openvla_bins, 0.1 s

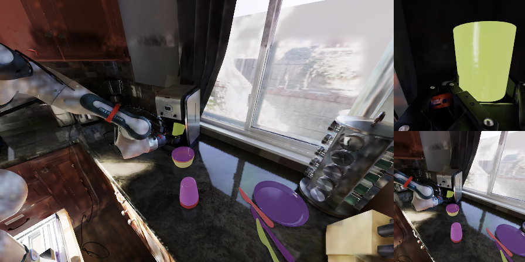R -121 20 832, 66 -22 72, 74 33 -58, 63. Camera 504, 0 -88 -48

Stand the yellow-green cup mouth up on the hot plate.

129 129 130 128 128 128 67
